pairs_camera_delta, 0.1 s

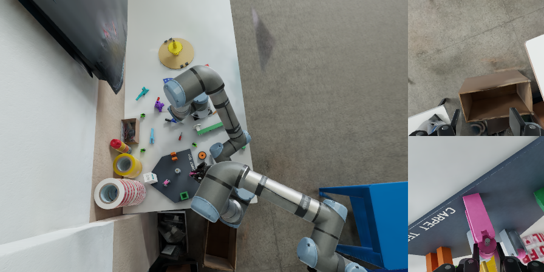R -66 230 1329, -73 20 65, -23 83 -51, 21. L 448 500 941, -1 26 96, -27 93 -25, 58. Camera 1429, 0 -26 -96

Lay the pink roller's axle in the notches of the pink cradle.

R: position x=+0 y=+1 z=+4 grip=-21 | L: position x=+0 y=+0 z=+0 rotation rx=-0.1 ry=+0.1 rz=+0.0
